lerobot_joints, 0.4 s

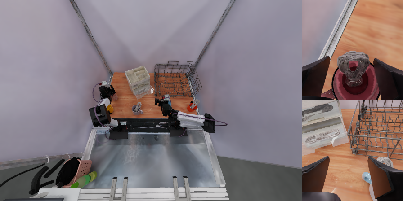R joints 65 53 25 22 55 10, 240 -114 211, 98 16 -8, 15 -98 -9, 72. L joints 18 84 41 21 1 1, 405 435 133, 88 27 -39, 30 -96 0, 82. Camera -164 3 936, 47 -4 -88, -4 -100 2
{"right_j1.pos": 64.9, "right_j2.pos": 52.9, "right_j3.pos": 24.8, "right_j4.pos": 21.7, "right_j5.pos": 55.4, "right_j6.pos": 10.2, "right_grip.pos": 83, "left_j1.pos": 18.4, "left_j2.pos": 84.3, "left_j3.pos": 41.4, "left_j4.pos": 20.7, "left_j5.pos": 0.8, "left_j6.pos": 0.9, "left_grip.pos": 95}

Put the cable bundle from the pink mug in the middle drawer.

{"right_j1.pos": 42.9, "right_j2.pos": 27.7, "right_j3.pos": 22.8, "right_j4.pos": -11.5, "right_j5.pos": 54.7, "right_j6.pos": 13.8, "right_grip.pos": 90, "left_j1.pos": 18.0, "left_j2.pos": 85.7, "left_j3.pos": 41.0, "left_j4.pos": 23.6, "left_j5.pos": 0.3, "left_j6.pos": 0.8, "left_grip.pos": 90}
